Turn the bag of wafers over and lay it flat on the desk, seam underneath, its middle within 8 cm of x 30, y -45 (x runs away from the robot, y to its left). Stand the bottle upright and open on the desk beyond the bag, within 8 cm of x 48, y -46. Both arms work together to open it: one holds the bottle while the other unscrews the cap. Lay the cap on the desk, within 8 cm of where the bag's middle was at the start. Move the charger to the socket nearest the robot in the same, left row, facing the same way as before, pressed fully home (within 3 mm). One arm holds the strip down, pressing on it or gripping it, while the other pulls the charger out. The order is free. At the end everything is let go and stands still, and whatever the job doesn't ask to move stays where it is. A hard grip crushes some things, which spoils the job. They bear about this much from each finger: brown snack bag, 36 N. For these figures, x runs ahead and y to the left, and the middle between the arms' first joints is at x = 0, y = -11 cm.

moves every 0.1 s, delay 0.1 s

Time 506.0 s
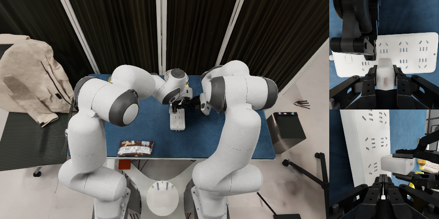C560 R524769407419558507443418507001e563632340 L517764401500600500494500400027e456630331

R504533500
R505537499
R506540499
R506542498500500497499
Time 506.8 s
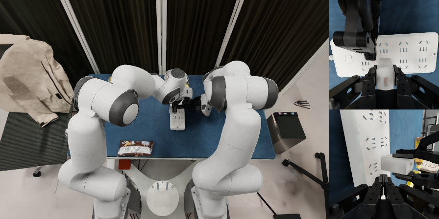C560 R524769407417554509446416506001e564633341 L517764401500600500494500400027e456630331

R508552497499499494499
R508552497499499494499
R508552497499499493499
R508552497499499493499
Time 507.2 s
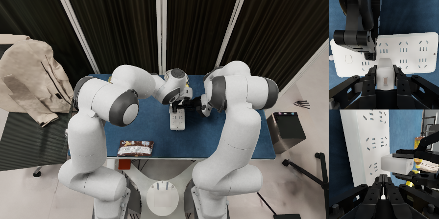C560 R524769407416554509447416506001e564633341 L517764401500600500494500400027e456630331

R508551497499499493499
R508551497499499493499
R508551497499499493499
R508551497499499493499
R508551497499499493499 L500491499
R508551497499499493499 L500484499
R508551497499499493499 L500476500
R508551497499499493499 L500469500
R508552497499499493499 L500461500
R508552497499499493499 L500455500
R508551497499499493499 L501461500
R508552497499499492499e500526526 L501478500
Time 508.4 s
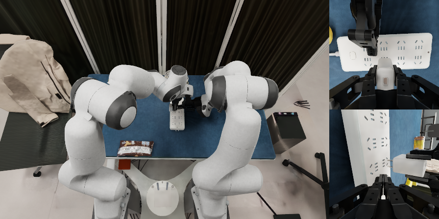C560 R524769407416553509447415506001e564633341 L517756401498600501495501400027e455627327

R508552497499498492499 L501497500
R508551497499498492499 L502509500497501498490
R508551497499498492499 L503513502497500497490
R508551497499498492499 L504511504497501497490
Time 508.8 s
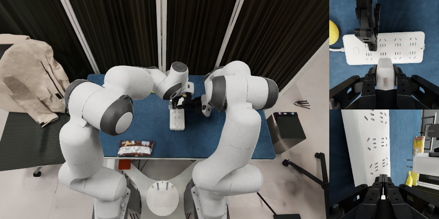C560 R524769407416553509447415507001e564633341 L516750399498600501495501400027e454624322

R508551497499498492499 L505509507
R508551497499498492499 L506506508
R508551497499498492499 L507503508
R508551497499498492499 L507500506
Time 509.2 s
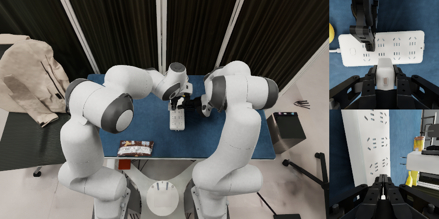C560 R524769407416553509447415507001e564633341 L516753400500600499494499400027e454625324

R508551497499498492499 L506498504
R508551497499498492499 L503498501
R508551497499498492499
R508551497499498492499 L498499498
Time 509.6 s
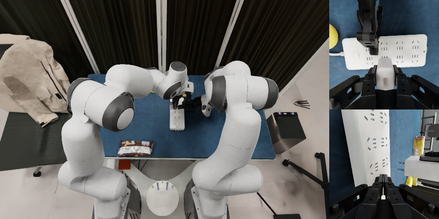C560 R524769407416553509447415507001e564633341 L518753401501600500494500400027e454626325

R508551497499498492499 L498500498
R508551497499498492499 L498500498
R508551497499498492499 L498500498
R508551497499498492499 L498500498
R508551497499498492499 L498500498
R508551497499498492499 L498500498
R508551497499498492499 L498500498
R508551497499498492499 L498500498
R508551497499498492499 L498500498
R508551497499498492499 L498499499
R508551497499498492499 L498499499
R508551497499498492499
R508551497499498492499
R508551497499498492499 L498501485
R508551497499498492499 L498504470
R508551497499498492499 L498505459
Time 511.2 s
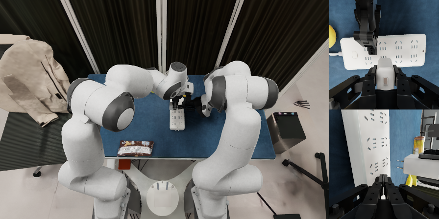C560 R524769407416553509447415507001e564633341 L517754400500600499493499400027e454625325

R508551497499498492499 L500501465
R508551497499498492499 L500499466
R508551497499498492499 L499497471503499499490
R508551497499498492499 L499498473503499499490
